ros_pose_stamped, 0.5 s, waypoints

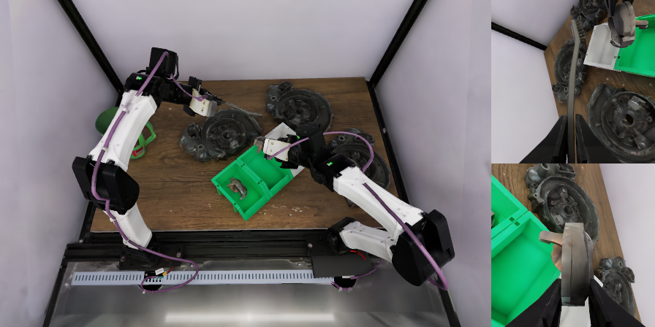R 291 -121 189, 64 50 -58, 75 -25 62, 22. L 394 51 302, 19 -81 -56, -63 33 -70, 6. Camera -141 -13 916, 46 -1 -89, -6 -100 -2
right_pose: {position: {x: 0.2908, y: -0.1205, z: 0.1891}, orientation: {x: 0.644, y: 0.611, z: 0.457, w: 0.045}}
right_gripper: {position: 0.0222}
left_pose: {position: {x: 0.3939, y: 0.0513, z: 0.3021}, orientation: {x: 0.344, y: -0.812, z: 0.465, w: 0.077}}
left_gripper: {position: 0.0060}

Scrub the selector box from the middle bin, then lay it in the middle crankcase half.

right_pose: {position: {x: 0.3012, y: -0.1150, z: 0.2235}, orientation: {x: 0.570, y: 0.630, z: 0.521, w: 0.082}}
right_gripper: {position: 0.0000}
left_pose: {position: {x: 0.3815, y: 0.0562, z: 0.2942}, orientation: {x: 0.336, y: -0.818, z: 0.461, w: 0.067}}
left_gripper: {position: 0.0000}
